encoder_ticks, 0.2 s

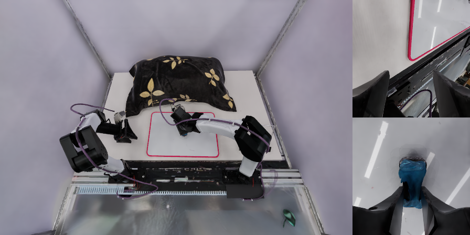R joints 54 105 69 -27 13 24, 256 6 47, 44 23 -87, 44 -90 -1, 24. L joints 27 88 51 -67 42 25, 189 288 83, 14 -68 -72, 7 -72 69, 58. Camera -111 13 855, 49 3 -87, 1 -100 -3
2657,3237,2833,1738,2195,2325,24,2358,3048,2625,1290,2525,2337,58

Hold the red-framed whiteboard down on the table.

2665,3250,2813,1763,2209,2339,0,2401,3089,2704,1155,2536,2409,84
